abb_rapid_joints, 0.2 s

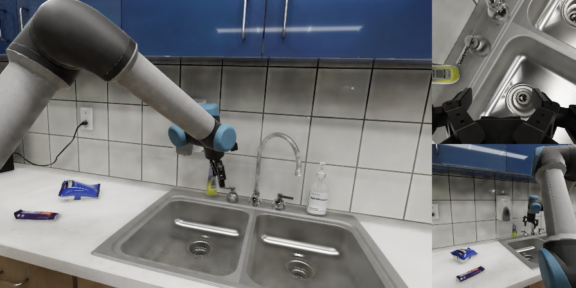R joints -211 -58 88 -140 -86 30, 710 -255 141, 32 -12 -94, -83 -51 -21, 81. Camera -156 -447 429, 96 23 -17, 25 -97 6
MoveAbsJ [-211.2,-57.5,88.5,-140.2,-86.4,29.6], vmax, fine, tool0;
g_MoveTo 80.9;

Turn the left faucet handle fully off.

MoveAbsJ [-211.7,-59.4,90.0,-140.0,-86.0,29.3], vmax, fine, tool0;
g_MoveTo 85.0;
